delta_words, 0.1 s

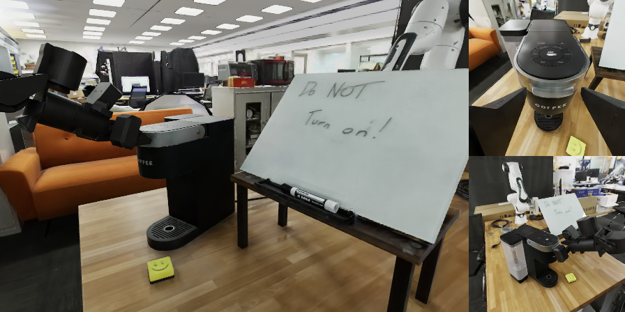R -221 122 575, 53 45 72, 81 0 -59, 72. Camera 416, 0 28 96, 100 1 0

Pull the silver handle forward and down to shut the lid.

R left 7 up 9 near 6 tipaway 1 ccw 1 open 14
